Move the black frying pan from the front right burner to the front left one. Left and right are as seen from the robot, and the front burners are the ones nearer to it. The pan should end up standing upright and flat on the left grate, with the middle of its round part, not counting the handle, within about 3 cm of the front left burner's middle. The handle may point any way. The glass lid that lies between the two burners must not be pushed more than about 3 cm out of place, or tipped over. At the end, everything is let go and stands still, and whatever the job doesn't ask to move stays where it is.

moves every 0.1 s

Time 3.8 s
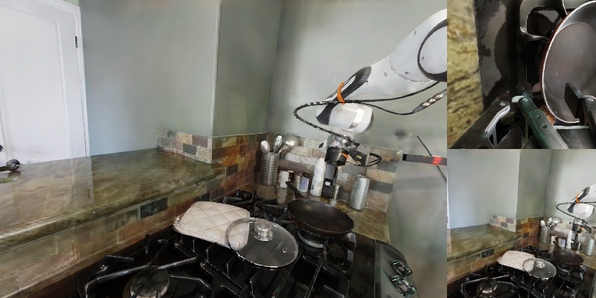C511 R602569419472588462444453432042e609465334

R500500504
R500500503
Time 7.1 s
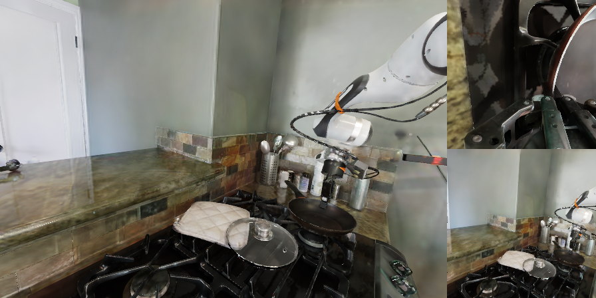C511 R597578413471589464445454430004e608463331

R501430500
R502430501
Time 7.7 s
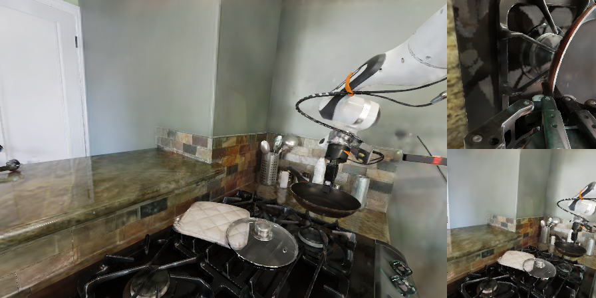C511 R597564413470589465446454430004e611459326

R502481501497501498496
R502481502497501498496
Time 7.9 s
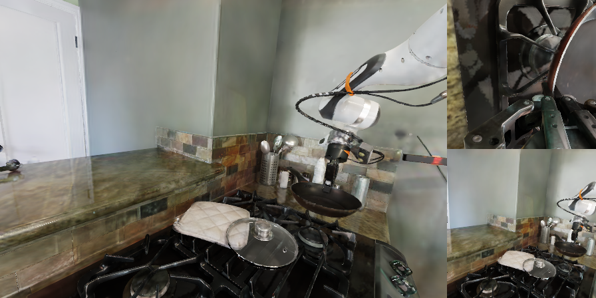C511 R597564413470589465445454430004e611459326

R502482503
R501486502
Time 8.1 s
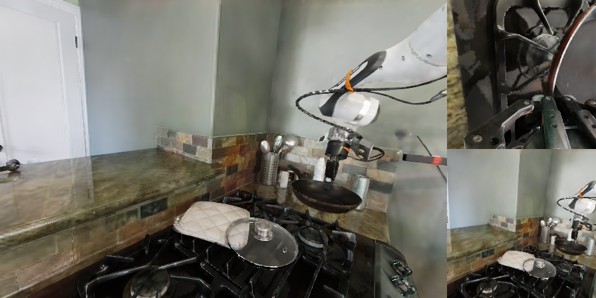C511 R597561413471589464444454431004e611459326

R501492501
hold
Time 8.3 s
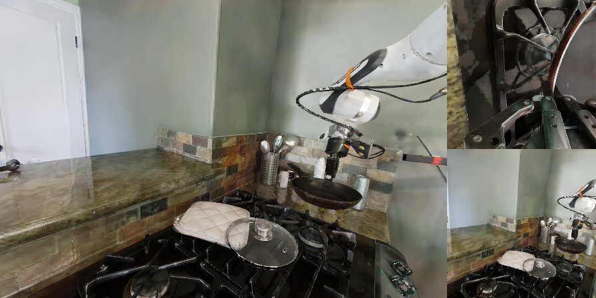C511 R597559413471588464444453431004e611459326

R500502499
R500503499
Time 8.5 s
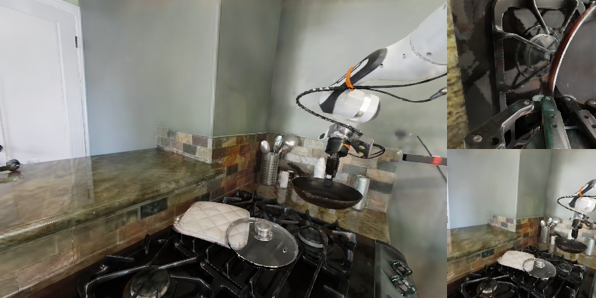C511 R597559413471588463444453431004e611459326

R500503500
R500503500
R500502500
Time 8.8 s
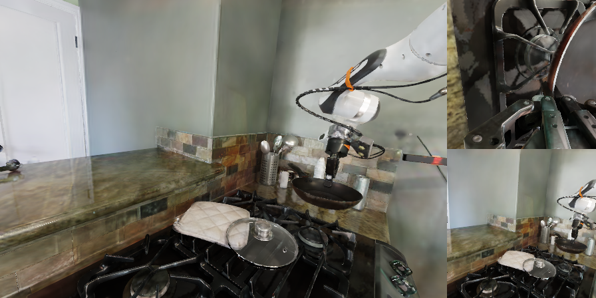C511 R597559413471588463444453432004e611459326

hold
hold
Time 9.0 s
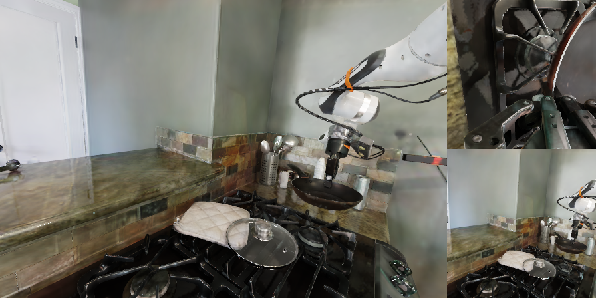C511 R598559413471588463444453432004e611459326

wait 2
R492500491
R484500482
R474500470501499501496
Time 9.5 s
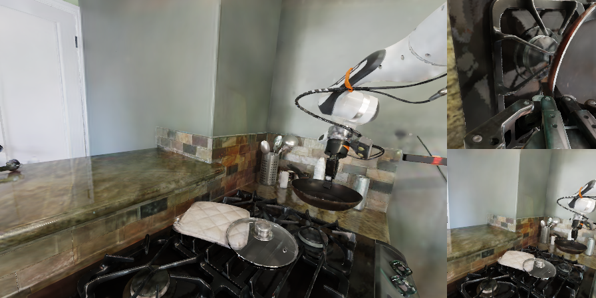C511 R596560411471588462445452432004e611459325

R467498462
R466497459
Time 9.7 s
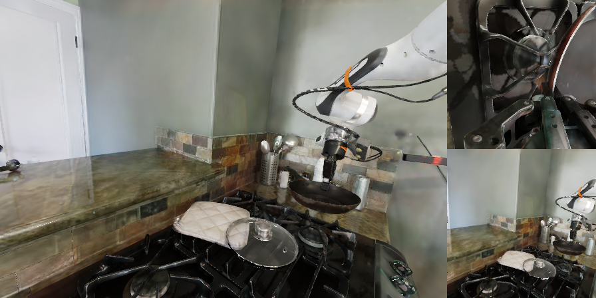C511 R591560407472587461445452432004e611458322

R466496456503499500496
R467496455
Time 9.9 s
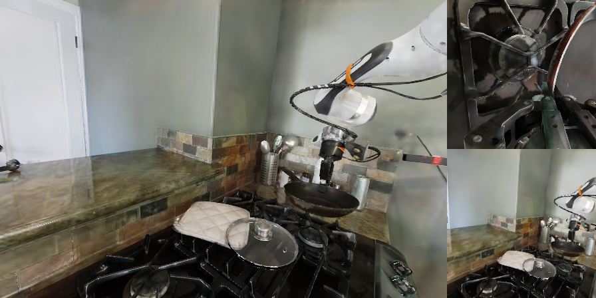C511 R586560402472587460446452431004e612455318

R467496455
R475497464503501501496
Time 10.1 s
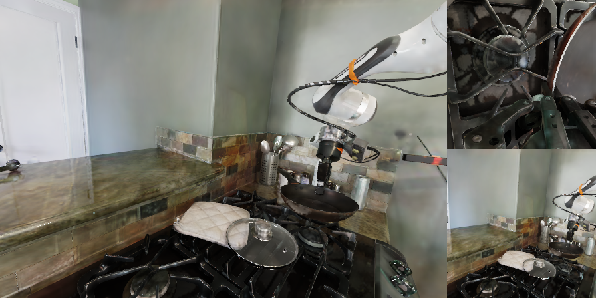C511 R581560396473587460447452431004e613454314

R476497464503500501496
R475498464503500501496
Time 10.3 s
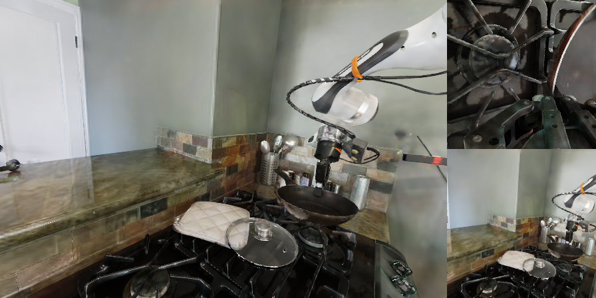C511 R578560391472587460447451430004e615452310

R472498461503500500496
R476498468503501500496
